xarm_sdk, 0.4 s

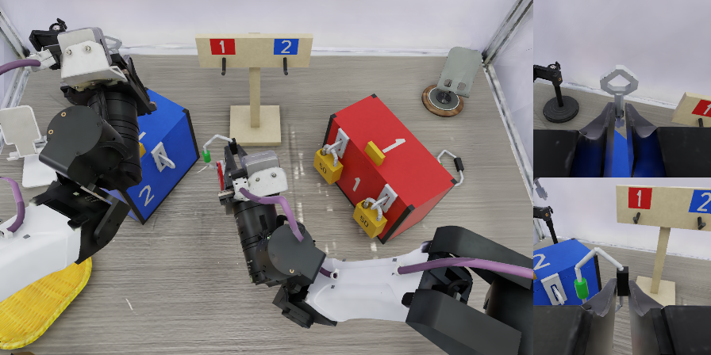R 326 34 215, 94 26 22, 27 -96 -1, 10. L 423 195 302, 97 17 16, 15 -98 12, 10. Camera 5 0 720, 48 -2 -88, -1 -100 2
right.set_servo_cartesian([325.6, 34.4, 214.9, -2.1, -77.5, -162.1])
right.set_gripper_position(99)
left.set_servo_cartesian([422.8, 195.1, 302.3, 37.0, -78.3, 152.2])
left.set_gripper_position(96)

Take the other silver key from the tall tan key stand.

right.set_servo_cartesian([394.4, 34.9, 220.3, -0.3, -75.4, -177.2])
right.set_gripper_position(0)
left.set_servo_cartesian([426.8, 193.6, 291.9, 34.3, -81.0, 153.7])
left.set_gripper_position(0)
